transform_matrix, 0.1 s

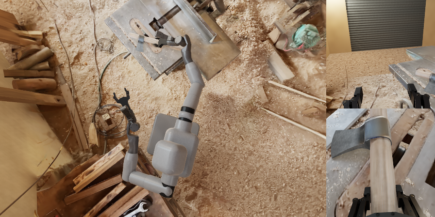R 344 -749 40, 77 -7 -63, 0 -99 11, 39. L 454 -269 256, 61 -78 8, -79 -61 3, 71. Camera 131 -154 1514, 1 -6 -100, -97 -26 0
right matrix: 0.637 -0.002 0.771 0.344 0.084 -0.994 -0.072 -0.749 0.767 0.111 -0.633 0.040; gripper: 0.039
left matrix: -0.027 -0.789 0.614 0.454 0.085 -0.614 -0.785 -0.269 0.996 0.031 0.084 0.256; gripper: 0.071

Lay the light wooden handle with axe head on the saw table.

right matrix: 0.640 -0.001 0.769 0.345 0.051 -0.998 -0.044 -0.750 0.767 0.067 -0.638 0.037; gripper: 0.000
left matrix: -0.027 -0.790 0.613 0.454 0.086 -0.613 -0.785 -0.269 0.996 0.032 0.084 0.256; gripper: 0.072
